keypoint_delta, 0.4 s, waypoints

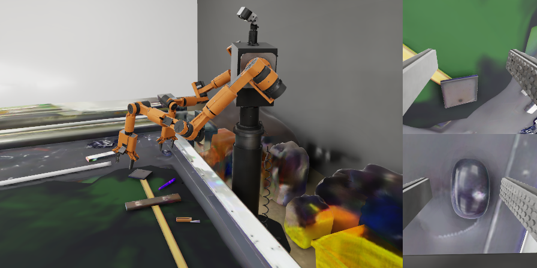R -226 858 2079, -20 94 28, 82 0 57, 71. L -388 758 1615, -22 96 17, -90 -27 35, 72. Base. Camera 899, 0 34 94, 100 0 0

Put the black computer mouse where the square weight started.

R502499502496499492499499503 L500500500496499502504502498 B500500500
